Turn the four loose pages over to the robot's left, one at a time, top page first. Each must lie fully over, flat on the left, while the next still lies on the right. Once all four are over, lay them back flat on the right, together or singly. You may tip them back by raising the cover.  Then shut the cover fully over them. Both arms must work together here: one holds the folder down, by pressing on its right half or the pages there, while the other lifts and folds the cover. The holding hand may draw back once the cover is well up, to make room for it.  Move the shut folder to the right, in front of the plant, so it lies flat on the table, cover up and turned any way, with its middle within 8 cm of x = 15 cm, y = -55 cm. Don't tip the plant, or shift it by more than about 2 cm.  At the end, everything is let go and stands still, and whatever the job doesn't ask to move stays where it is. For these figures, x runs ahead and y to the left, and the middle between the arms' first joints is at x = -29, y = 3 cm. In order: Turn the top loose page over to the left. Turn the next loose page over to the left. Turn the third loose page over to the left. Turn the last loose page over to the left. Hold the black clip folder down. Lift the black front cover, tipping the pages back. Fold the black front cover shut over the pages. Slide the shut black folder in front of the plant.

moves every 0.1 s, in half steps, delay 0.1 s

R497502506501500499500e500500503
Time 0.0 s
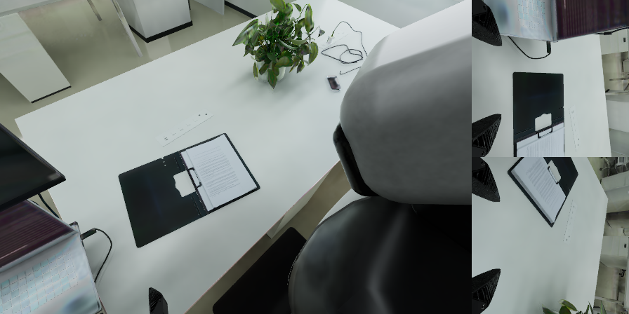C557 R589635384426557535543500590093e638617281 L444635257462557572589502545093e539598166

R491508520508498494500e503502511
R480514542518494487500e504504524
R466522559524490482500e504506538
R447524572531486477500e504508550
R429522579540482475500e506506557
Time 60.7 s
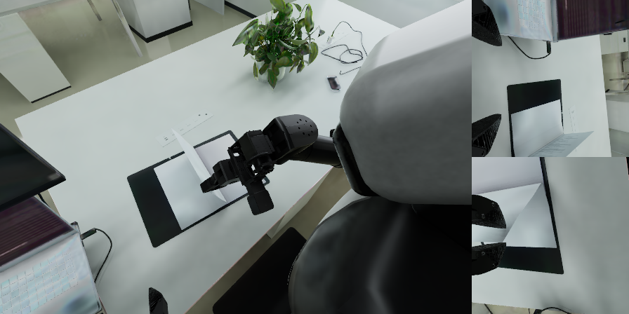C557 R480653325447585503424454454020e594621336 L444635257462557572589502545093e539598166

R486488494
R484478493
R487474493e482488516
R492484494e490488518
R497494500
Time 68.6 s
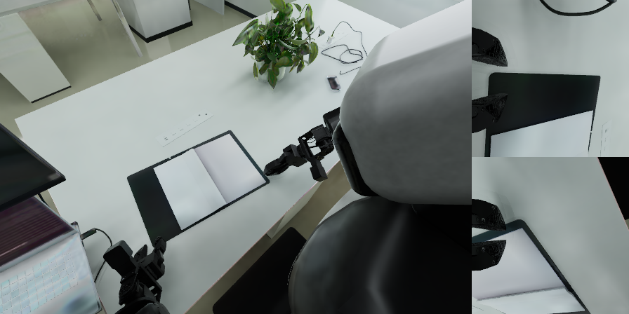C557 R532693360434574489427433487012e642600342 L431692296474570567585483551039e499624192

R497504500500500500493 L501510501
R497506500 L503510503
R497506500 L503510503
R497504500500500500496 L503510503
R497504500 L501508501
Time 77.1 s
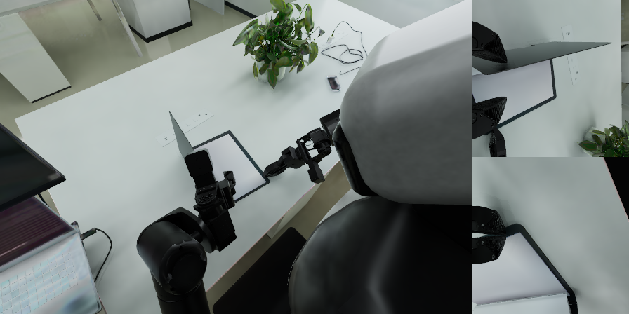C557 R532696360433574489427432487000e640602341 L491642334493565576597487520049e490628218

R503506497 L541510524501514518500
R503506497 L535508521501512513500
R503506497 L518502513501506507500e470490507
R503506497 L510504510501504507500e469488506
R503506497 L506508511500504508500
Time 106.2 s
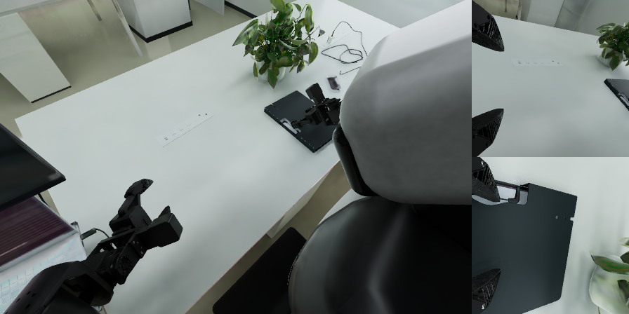C557 R576692439469573561577482561092e642588350 L450639317509557582541573445080e446563186

R490474487
R494480492
R496480490
R499478487
R500474486
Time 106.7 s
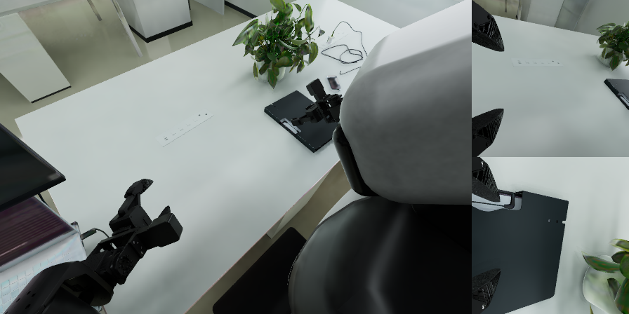C557 R575686437469573561577482561092e645584351 L450639317509557582541573445080e446563186

R499476487
R501476487
R501474487
R501474487
R500476486
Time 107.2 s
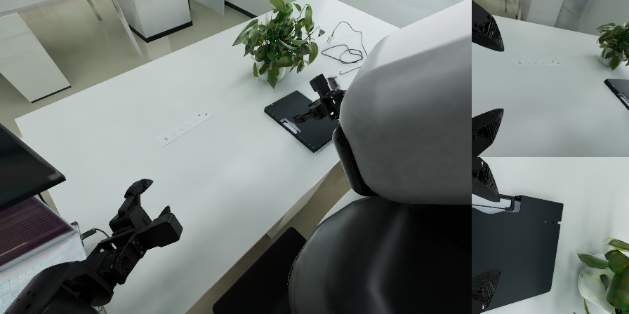C557 R576679434469573561577482561092e648575352 L450639317509557582541573445080e446563186

R501476487
R501486490
R500496494
R499502496
hold
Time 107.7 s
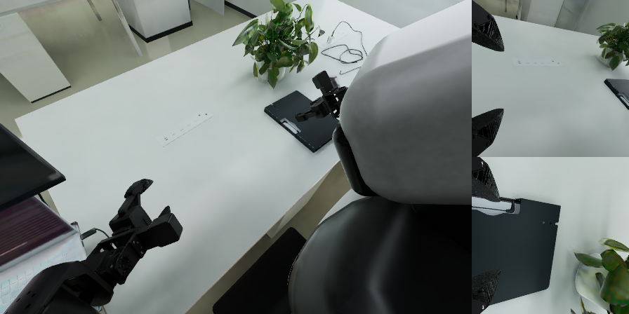C557 R577675433469573561577482561092e649571353 L450639317509557582541573445080e446563186

hold
hold
hold
hold
hold
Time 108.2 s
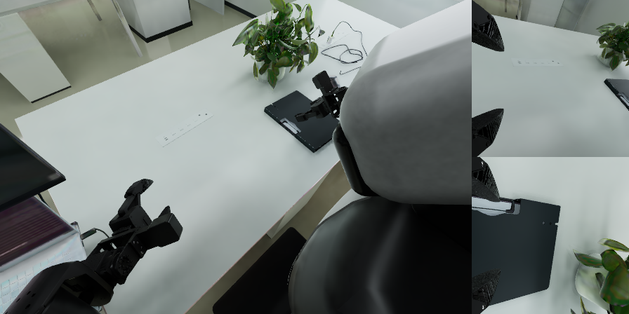C557 R577675433469573561577482561092e649571352 L450639317509557582541573445080e446563187

hold
hold
hold
hold
hold
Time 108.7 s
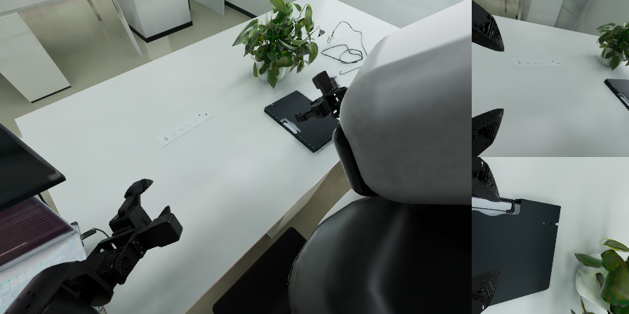C557 R577675433469573561577482561092e649571352 L450639317509557582541573445080e446563187

done
